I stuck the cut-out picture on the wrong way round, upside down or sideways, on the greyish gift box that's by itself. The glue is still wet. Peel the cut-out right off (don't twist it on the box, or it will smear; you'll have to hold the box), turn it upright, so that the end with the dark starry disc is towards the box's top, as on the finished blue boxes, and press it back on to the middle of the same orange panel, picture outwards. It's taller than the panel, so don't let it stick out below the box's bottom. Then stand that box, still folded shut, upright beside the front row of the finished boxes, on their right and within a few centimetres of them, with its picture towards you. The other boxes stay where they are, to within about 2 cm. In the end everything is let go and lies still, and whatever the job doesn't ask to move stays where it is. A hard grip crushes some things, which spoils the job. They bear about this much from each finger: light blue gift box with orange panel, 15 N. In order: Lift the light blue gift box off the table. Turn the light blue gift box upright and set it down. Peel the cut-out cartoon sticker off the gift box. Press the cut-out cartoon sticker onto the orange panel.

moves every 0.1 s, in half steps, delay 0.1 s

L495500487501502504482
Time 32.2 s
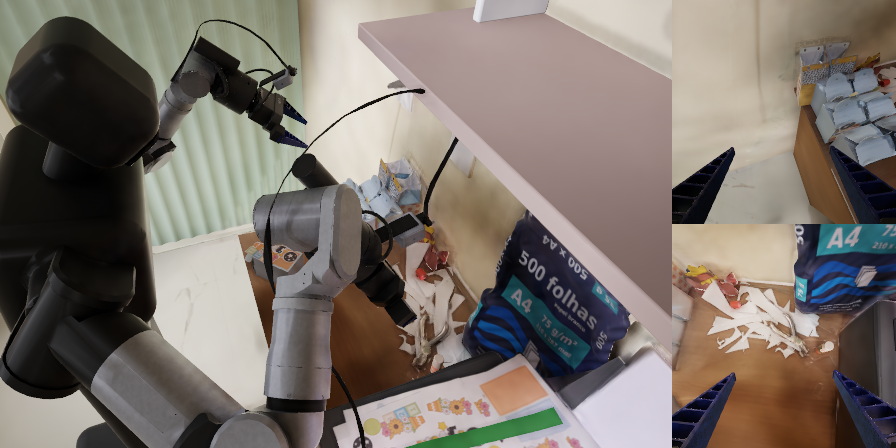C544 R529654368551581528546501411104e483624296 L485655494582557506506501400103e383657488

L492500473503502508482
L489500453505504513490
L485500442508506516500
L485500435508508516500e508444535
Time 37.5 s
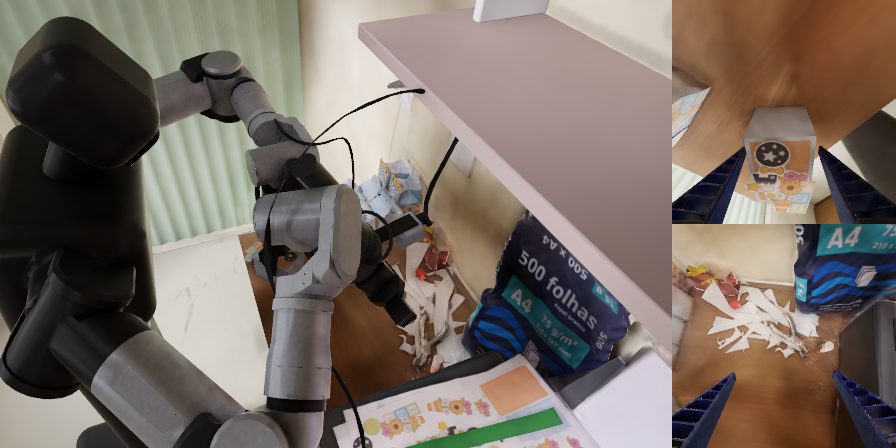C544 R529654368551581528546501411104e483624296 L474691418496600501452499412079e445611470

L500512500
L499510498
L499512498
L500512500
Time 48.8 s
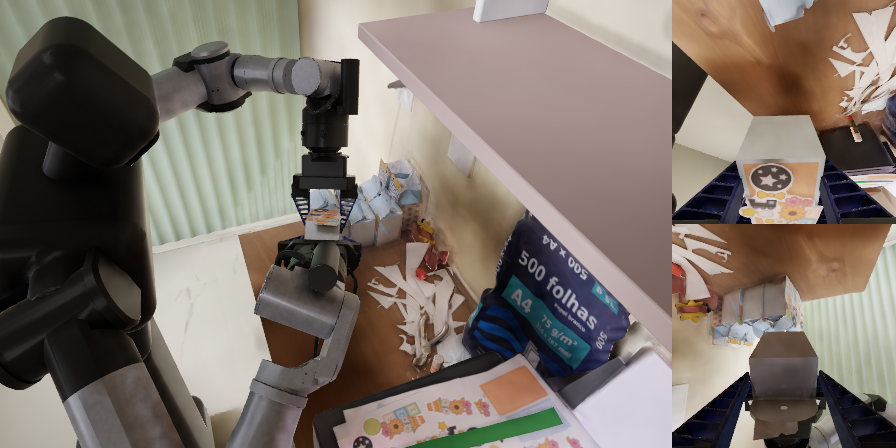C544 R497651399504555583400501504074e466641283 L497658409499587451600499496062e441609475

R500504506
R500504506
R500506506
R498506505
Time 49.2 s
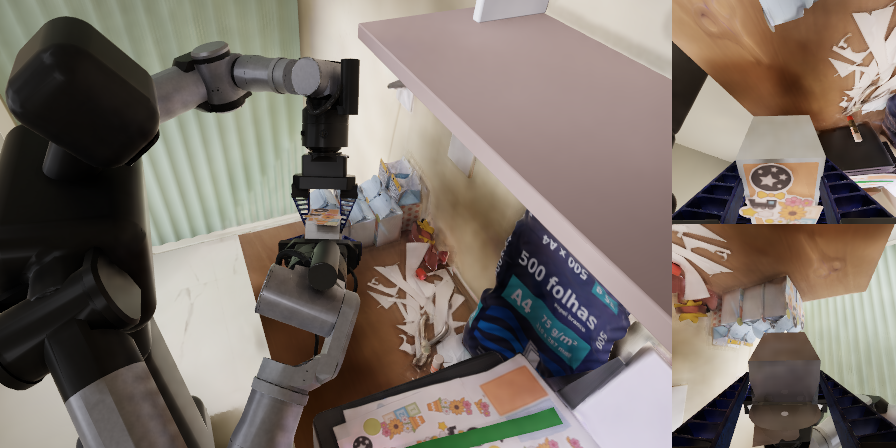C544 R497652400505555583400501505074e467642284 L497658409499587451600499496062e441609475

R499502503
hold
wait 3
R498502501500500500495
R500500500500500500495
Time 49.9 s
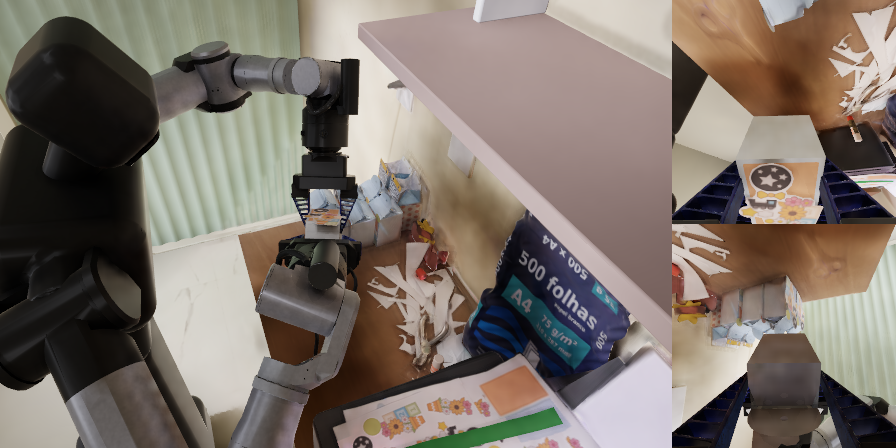C544 R497652400505555583400501505073e467642284 L497658409499587451600499496062e441609475

R498500501500500500495
R500500500500500500495
R500500500500500500495
R500500500500500500495
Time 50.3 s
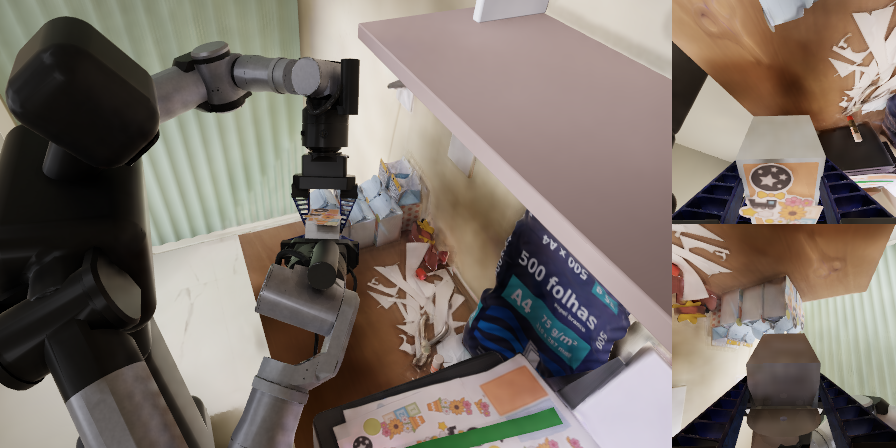C544 R497652400505555583400501505066e467642284 L497658409499587451600499496062e441609475

R500500500500500500495
hold
hold
hold
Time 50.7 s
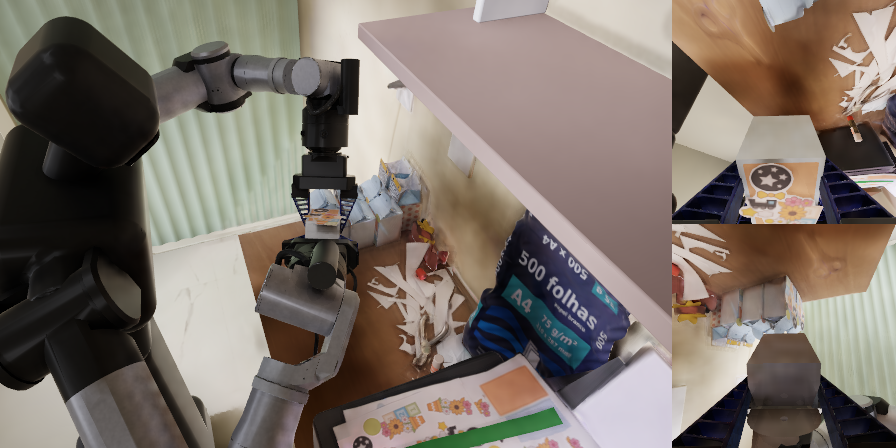C544 R497652400505555583400501505062e467642284 L496658409499587451600499496062e441609475

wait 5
L500500500500500500517
L500500500500500500518
L500500500500500500511
hold
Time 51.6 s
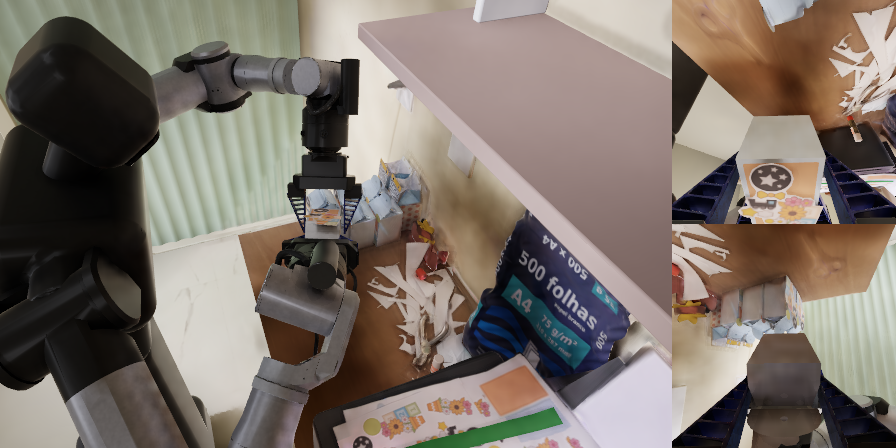C544 R497652400505555583400501505062e467642284 L496658409499587451600499496078e441609475

hold
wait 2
R500500500500500500495 L499490504
R500500500500500500507 L500480511
L500476513
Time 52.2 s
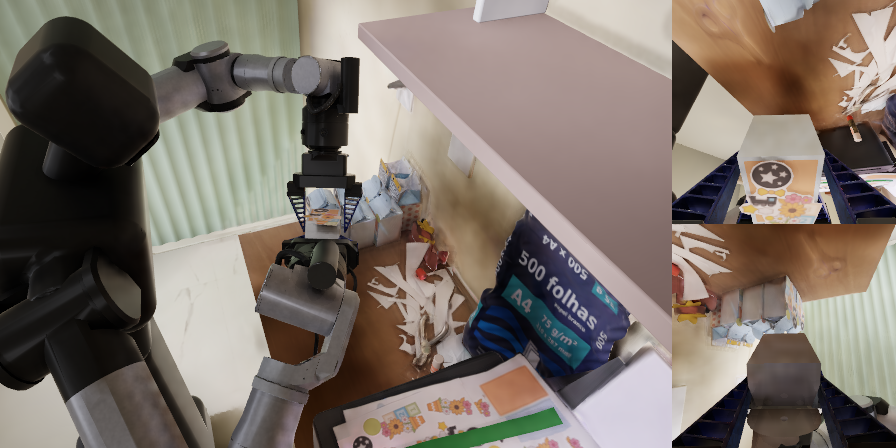C544 R497652400505555583400501505062e467642284 L496657410499587451600499496079e441608476

L500476513
L500476513
L500476513
L500478513
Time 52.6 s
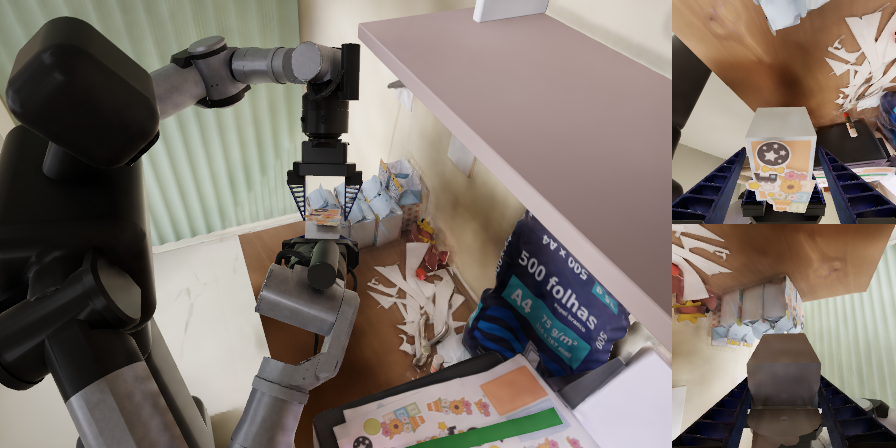C544 R497652400505555583400501505062e467642284 L497652412499587451600499496079e440606476

L500478513
R499500503501502502500 L500476513501504497500
R497502503499504504500 L502476512502506495500
R494502506502510510500 L508478510504512488495
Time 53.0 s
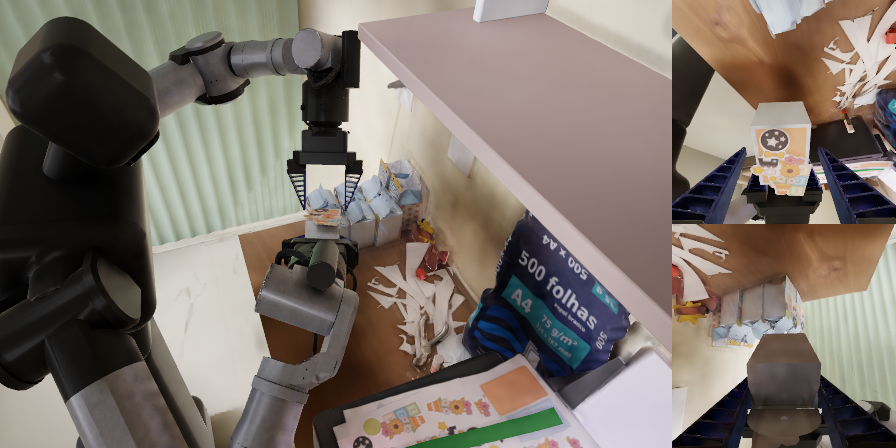C544 R497652401505555583400500506062e467642284 L497647415499588452600498495079e440603476

R491502510504516516500 L514480510508518480495
R489506510507518519500 L516480509508520476494
R490506512507518521500 L515480507508522474494
R492506513507520521500 L515482505509522471494
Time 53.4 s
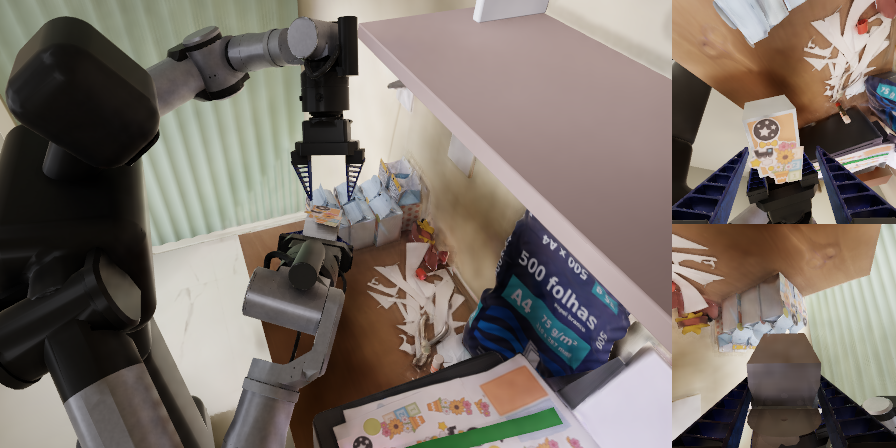C544 R496653403508553584402488517062e465644284 L500643417506589456597484481072e440601475

R495504515509522520500 L514482503509522473494
R495506515511520519500 L512486504510520475494
R495508515513518519500 L512488504508518476494
R498508513511518519500 L510488503509518478494
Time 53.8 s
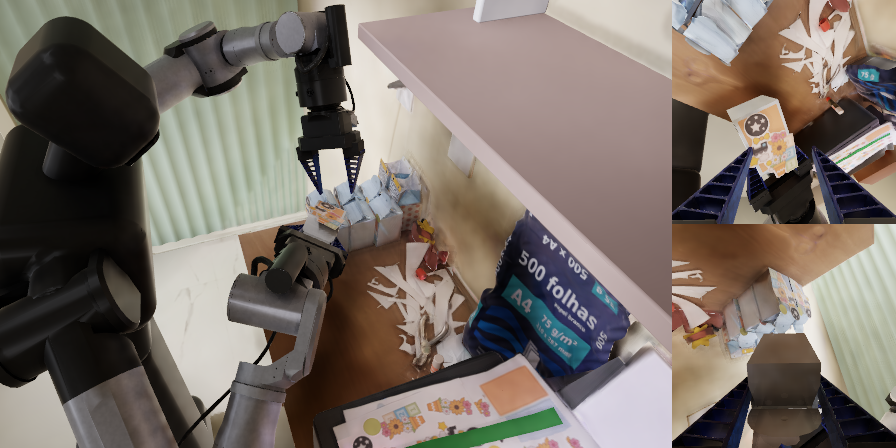C544 R495654405514549586409472530062e462649285 L503640418518590460588467466064e438599477

R498506513511518517500 L508492504508516480494
R500504513509516514500 L507492502508514480494
R500506513509514514500 L507494502507512483494
R502506512512514515500 L506494500507512483494
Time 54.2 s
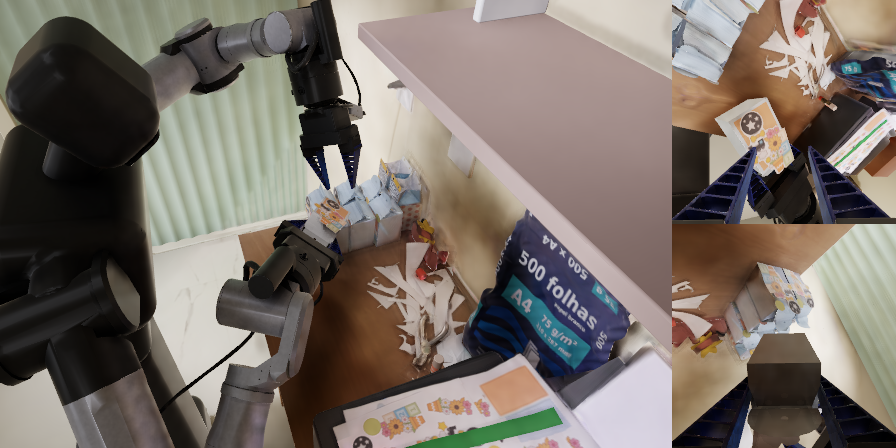C544 R496655408520544588417459539062e458656288 L505638419527589462578457455056e436598479

R502506512512514517500 L505496502508512482494
R505506513512516517500 L505496502508512482494
R505506513510516516500 L505496502508512482494
R501504508505508509500 L503498501505508490494
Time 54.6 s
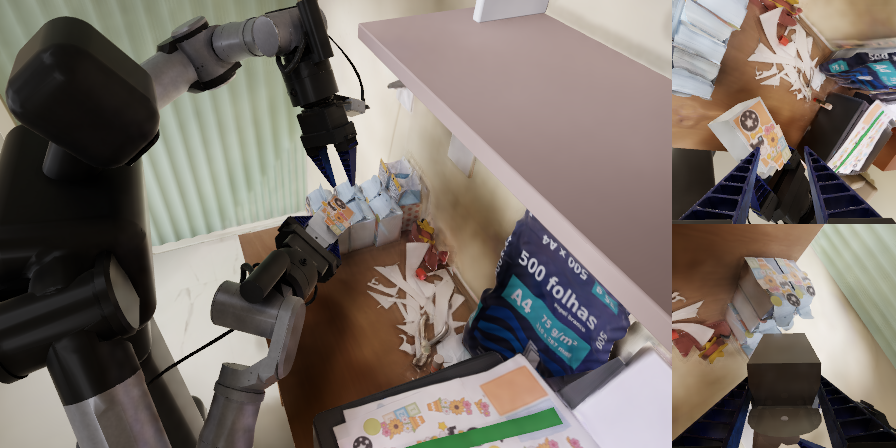C544 R497656411525539589427447544062e454663292 L507637419535587464568450446048e434598481

R501502508507506508500 L502498499504506492494
R505504509509510512500 L504498501505506490494
R505504507505508509500 L502498499504506492494
R504504505505506507500 L500500500504506492494
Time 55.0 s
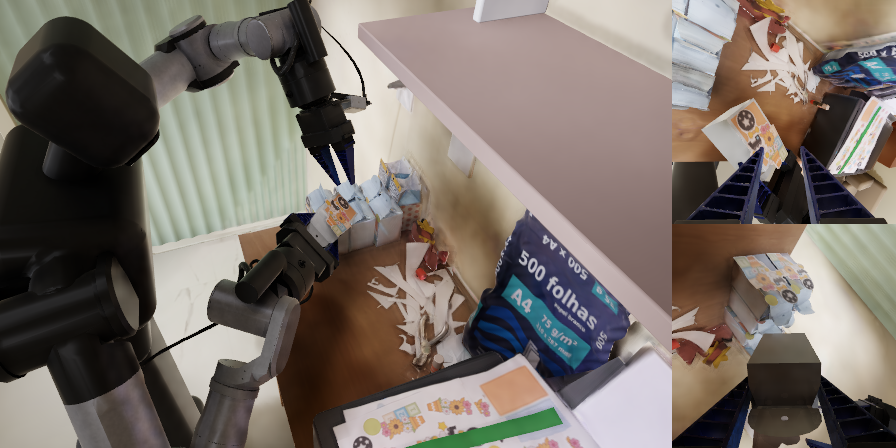C544 R497657412527536589433440545062e451667296 L507636420539585465562448442041e433598482

R505504507507508508500 L503498501505506492494
R504504505504506505500 L502500499504504494494
R504502505504506505500 L502498499504504494494
R504502505505508509500 L503498501504504492494
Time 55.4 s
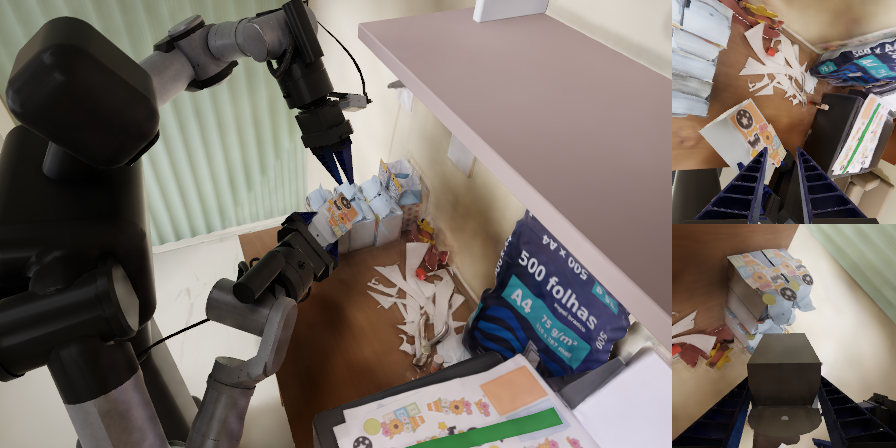C544 R498657414530534589438436546062e448670299 L508636420543584466557446438032e432598483

R501504504505504507500 L500500500502502495494
R501502504504504505500 L500502500502504495495
R506504504505508507500e476522528 L502500499504504492500
R502504506504506505500e478520527 L503500501502502495500
